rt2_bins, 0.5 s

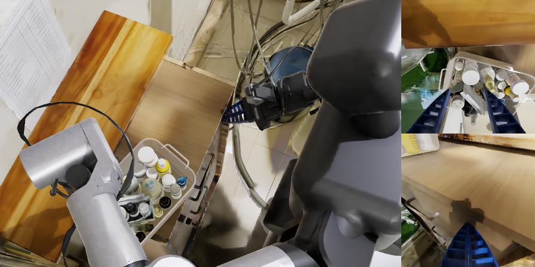R 278 -74 -92, 74 54 -41, 58 -81 -1, 0. L 413 249 122, 0 0 -100, 0 -100 0, 56. Camera 146 366 1112, 13 -30 -95, -91 -41 0

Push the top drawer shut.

0 136 129 128 127 127 123 255 128 128 128 128 128 128 116
